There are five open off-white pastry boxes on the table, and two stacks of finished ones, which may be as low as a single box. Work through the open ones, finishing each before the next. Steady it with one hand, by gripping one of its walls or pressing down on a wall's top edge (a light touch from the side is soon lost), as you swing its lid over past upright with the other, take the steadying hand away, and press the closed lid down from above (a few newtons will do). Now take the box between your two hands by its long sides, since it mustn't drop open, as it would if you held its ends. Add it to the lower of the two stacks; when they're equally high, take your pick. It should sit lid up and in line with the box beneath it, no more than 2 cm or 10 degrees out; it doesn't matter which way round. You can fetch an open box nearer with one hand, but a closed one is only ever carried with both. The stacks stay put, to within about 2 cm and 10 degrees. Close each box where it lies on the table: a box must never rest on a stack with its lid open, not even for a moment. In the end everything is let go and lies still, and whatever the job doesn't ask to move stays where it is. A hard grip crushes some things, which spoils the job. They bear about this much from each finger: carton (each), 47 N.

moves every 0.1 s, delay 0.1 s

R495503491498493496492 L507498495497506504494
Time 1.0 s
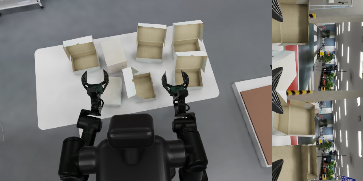C573 R555787377490499599599507510096e567771227 L438784379490503599600501510096e426774229

R489505483496485493492 L515497491495512509494
R490506478495483491486e553481493 L517494488495515511489e461487492
R490506478495483491489e553478496 L517495488494515510491e460485495
R486507478495482490486 L518495488494515510489
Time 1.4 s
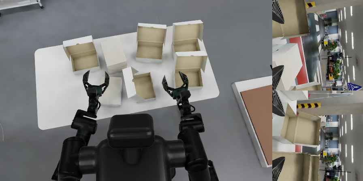C573 R552789372474505597597501526088e577768225 L442783376504508600599511495090e418771227

R489506480495483491490 L518495488495515511492
R492505484495483491486 L517496488495515511489
R493505486495483490490 L516497488494515511492
R494504488496483491485 L516497489494515510489
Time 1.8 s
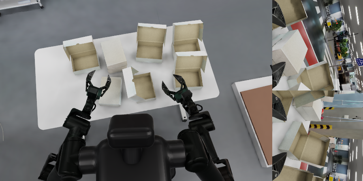C573 R545792363449519584584491553071e593759226 L451783369526520594592526469077e403765228

R495503489496483491489 L517496490495515510492
R496505491495483491484 L517496490495514511489
R495503491496483491489 L518497489495514511492
R496503492496483491485 L519497489495515510489
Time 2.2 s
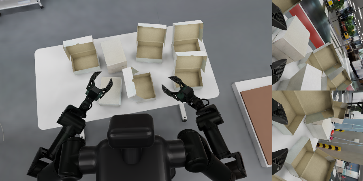C573 R542794358433532567567487574055e604753232 L458783364541533585578535449065e392758233

R496504491495483491489 L518498489495515510492
R495505491496483491486 L518497490495515510489
R494507489496483491490 L518497490495515510492
R493509487495483491493 L518497490495515511489
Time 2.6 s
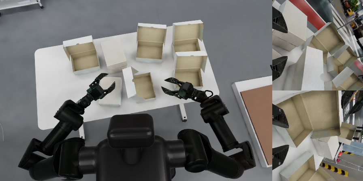C573 R539796353423545545544486589039e612747242 L465783359552547571559540430054e385752242

R492510487496483491500 L518497490495515511492
R491511486496483491500 L518496491496515510489
R491511485495483491500 L518497491496515510492
R491510485496483491500 L518498490495515511489
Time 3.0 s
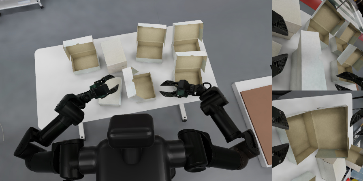C573 R536800347421556525522489597035e616744252 L471784354558559557539541418044e381748252

R491509487496484492500 L517497492495514510492
R494506493498490495500 L511495496498509506495
R495505496499493496500 L505496501500503502500
R496506492498492495500
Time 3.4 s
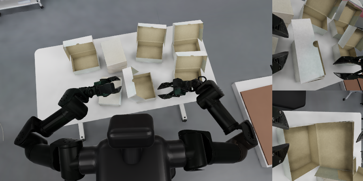C573 R532804341424565503499494600035e616743262 L477783350558569542518540410034e382745264

R495505493498492496500
R496504495498493497500
R497503496498495498500
R497503497499496498500
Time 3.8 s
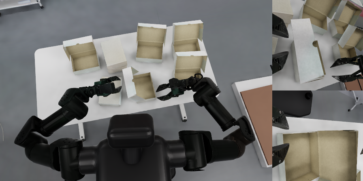C573 R531806338428569493488497599035e614744266 L477783350558570542517540410034e382745265

R497504496499495497500
R496504495498494497500
R497502498499497498500
hold
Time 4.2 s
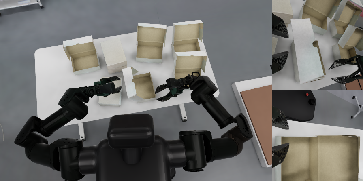C573 R530807336431571487481500598035e613745269 L477783350558570542518540410034e382745265

hold
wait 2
R495510499
R491517498
R490518496
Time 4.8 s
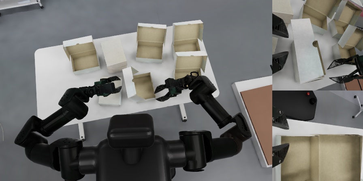C573 R528809336432572487481500598035e612746270 L477783350558570542518540410034e382745265

R492514498
R494511499
R495509499
R497505500
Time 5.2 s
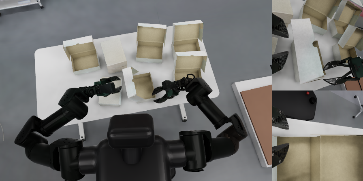C573 R525815336432572487481500598035e609749270 L477783350558570542518540410034e382745265

R498505499500499500481
R498506500500499500481
R497507499500500500486
R496507499500500500495
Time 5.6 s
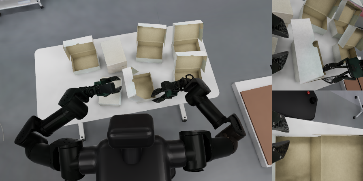C573 R524817336432572486480500598019e608751270 L477783350558570542518540410034e382745265

R497505498
R499503499499500501484
R500501500500500501484
R500501500500500500490
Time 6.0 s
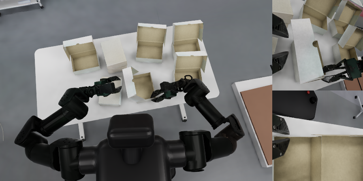C573 R523819335432572486480500598006e607752270 L477783350558570542518540410034e382745265

hold
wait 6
L508513499
L516526499
L515523496
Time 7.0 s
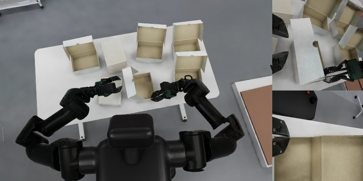C573 R523819335432572486480500598002e607752270 L479786351558569543518541410034e383746266

L522509499
L531499506
L534496506
L533498507
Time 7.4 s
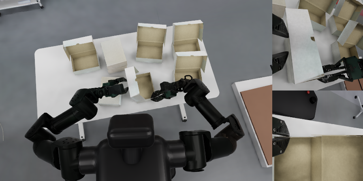C573 R523819335432572486480500598002e607752270 L488790351558570542518540410034e390752271

L534500508
L533499506
R500500500500500500514 L525501505
R500500500500500500505 L519503505
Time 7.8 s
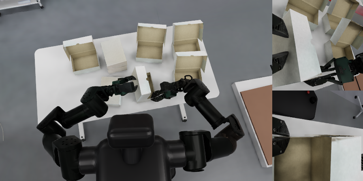C573 R523819335432572486480500598002e607752270 L501790353558570542518539410034e400755279

R502497501500500500511 L512504503
R505494501500500500508 L508502502
R514483504500500500512 L505503502
R522475506500501500507 L506503502
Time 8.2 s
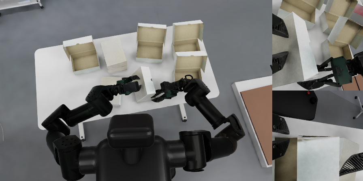C573 R525817335432572486480501598013e608750270 L506791354558570542517539410034e404757282

R521478508 L505502501
R521479507501500500505 L506506501
R523476506 L507512502
R522477508 L509513501
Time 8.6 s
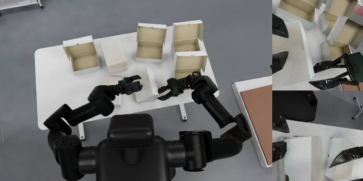C573 R533808337432572486480501598020e613745269 L508793355558570542518540410034e406758282

R515490512508501500506 L510522501
R510501515513501501505 L511530502
R509506512512500501500 L509533499
R506511513512500500505 L505528498
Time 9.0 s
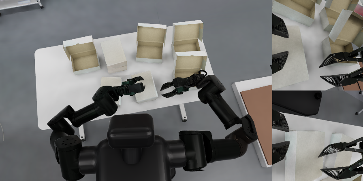C573 R538805342431573495481488597025e616741267 L512802356558569542518540410034e409760281

R502513513513501500505 L502522499
R500512510511501501500 L500519499
R501507505505500501500 L501511499
R501506505504500501505 L500507498
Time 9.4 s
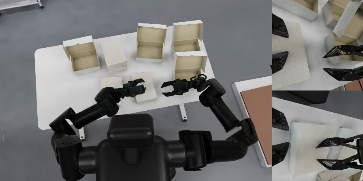C573 R539809347432573508481472594030e616742264 L513810356558570542518540410034e410762279

R500506507506500501505 L501504499
R500507505506501501500 L500505499
R500507504505501500500 L500505500
R500506504505500500500 L499506499
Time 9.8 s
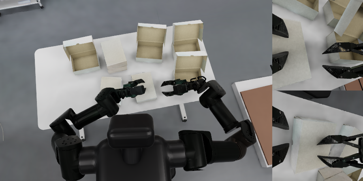C573 R540812349432572514482465592034e615744263 L513811356558569542517540410034e410762279

R500505505505500501500 L499507498
R501505504504500501500 L498508498
R501504502 L498508498
R500501500 L497508497
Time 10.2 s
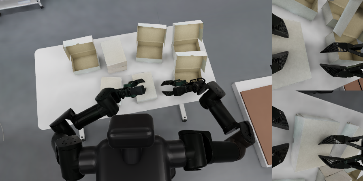C573 R540813351431570518482459589034e614745263 L514811357559569543517541410034e410762278

L497508497
L497507497
L497507497
L497507497
L497507497
L497508497
R497503504 L491499496
R495505507502501500500 L485491495
R492508508 L474490494
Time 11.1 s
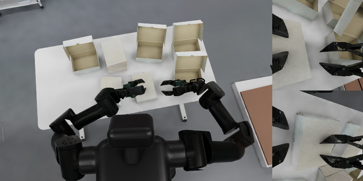C573 R539814352431570519482458589034e614746263 L512811356558569542517540410034e408762278

R492509508502500500500 L468492493
R493507508 L468497493
R492507509502500500500 L469505492
R491509511 L468512492
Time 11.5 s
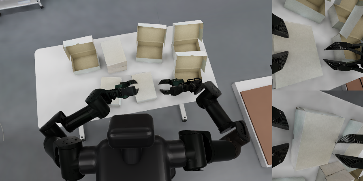C573 R536817356432570522482455588034e611749265 L500809354558570542517540410034e400759273

R493507507501500501500 L475513494
R493506507502500501500 L489521498
R491508508 L499530500
R492505505 L500526498
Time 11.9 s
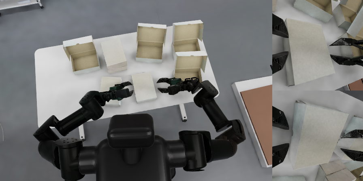C573 R533820359431569523483453587034e608752267 L493815353558569542517540410034e395757268

R492502502 L504515498
R491502500501500499500 L509509502
R489502498 L510506502
R489500497 L510502502
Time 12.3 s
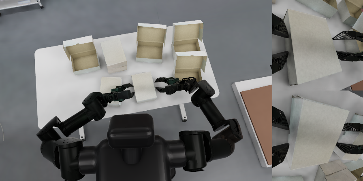C573 R530821360432569524482452586034e606754268 L495822353558570542518539410034e397759268

R492498497 L507497502
R491495496 L507493500
R488486495 L504484498
R486479495 L502476498
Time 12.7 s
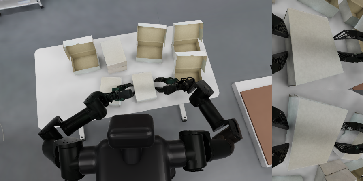C573 R529821360433570525483453586034e605754268 L495822354556571542518539410034e398759269

R481473494 L497469498
R477470493 L493466497
R482480494 L498476498
R489491495500498503500 L504487500
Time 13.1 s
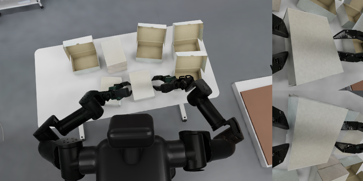C573 R525812360433570525483453586035e606753267 L491813353556571542518539410034e394757269

R492497495 L508494498
R492497495 L508494498
R492497495 L508494498
R492497495 L508494498
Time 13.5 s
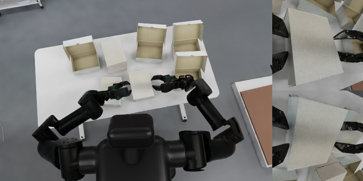C573 R524811360433570525483452586035e606753267 L490812353556571542518539410034e393756268

R492497495 L508494498
R492497495 L508494498
R476485491500501501500 L491482497500504498500
R460473486500504501500 L475470496500506498500
R451471484501504503500 L465472498502506499500
R454480484500503503500 L469479497502506499500
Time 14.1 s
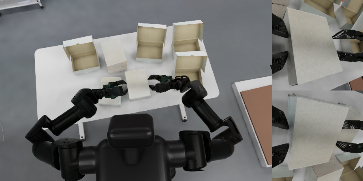C573 R517806359435570529488452587035e605755267 L483806353559571539514539409034e387751267

R461486484500501503500 L475485496501505499500
R460489484500501502500 L475489496501505499500
R457492484500502502500 L472493495500506499500
R456493483499501503500 L471496496500505499500
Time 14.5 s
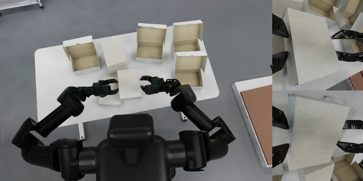C573 R506802357437570534494452587035e599760266 L472801352561570536509540409034e379742262

R456493484499501503500 L471496496500505499500
R455493484500502502500 L470496494500506499500
R456493484500502502500 L471495495500505499500
R458495484500501502500 L473498495500504499500
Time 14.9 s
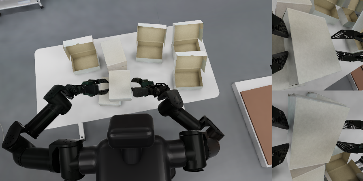C573 R493801354439570538500452588035e589766268 L458801352564570531502539408034e374734259

R461497486500501502500 L477500496501504499500
R465499486 L481501496500504499500
R473499489499499502500 L489500496500503498500
R479502491 L495502497500502498500
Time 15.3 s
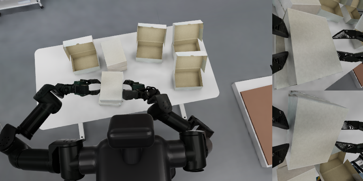C573 R480801351440569541504452588035e579770270 L445802351564571528497539408034e372730257

R483506493500499501500 L499505496
R486507493 L502505496500502498500
R488505493 L504504496500502498500
R490505494 L506504497501502498500
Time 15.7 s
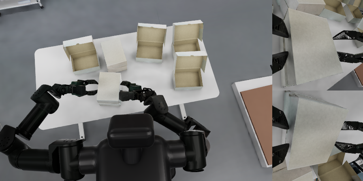C573 R476804350441569541505452588035e576771270 L441804351564571528496539408034e372730256

R492505495 L508505497
R493506494 L509505497
R492506494 L508505497
R493504495 L508503497
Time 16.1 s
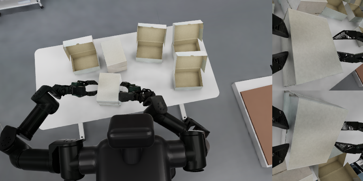C573 R475806350441569542505452587035e575772269 L440807351564571528496539408034e372732256

R493501495 L509500497
R493501495 L509498497
R494501495 L509498497
R494501495 L509498497
R494501495 L509498497
R494501495 L509498497
R494501495 L509498497
R494501495 L509498497
R498500497 L504499498
R502500498 L499499499
